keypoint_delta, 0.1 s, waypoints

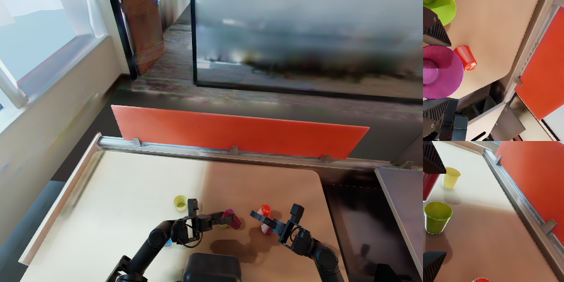R 241 1024 440, -55 54 64, 71 70 2, 107. L 108 1018 432, 82 41 40, 56 -70 -44, 76. Camera 1241, 2 75 67, 100 -3 0

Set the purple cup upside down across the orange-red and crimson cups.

R411496514533365523387446500 L430498556454415585539443500
